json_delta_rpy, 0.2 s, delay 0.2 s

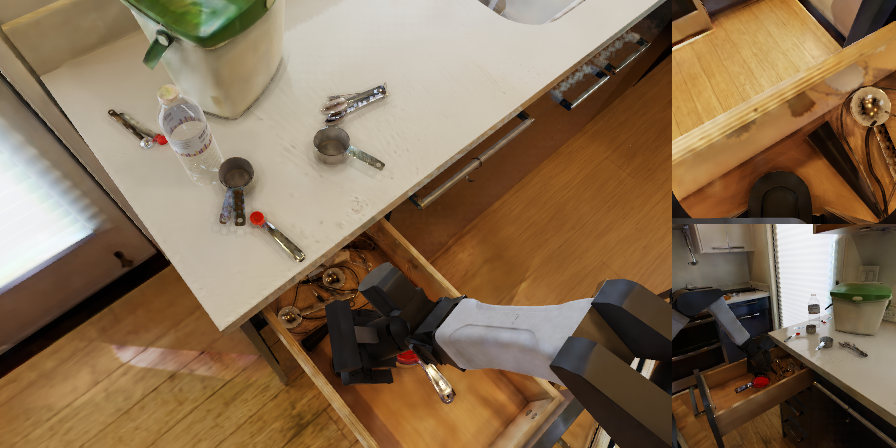R 440 123 -136, 31 58 -75, 86 -50 -3, 60. Camera 370 238 615, 34 -30 -89, -64 -77 1

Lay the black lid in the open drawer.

{"arm": {"position": {"x": -0.4, "y": -0.2, "z": -0.1}, "grip": 0.26}}
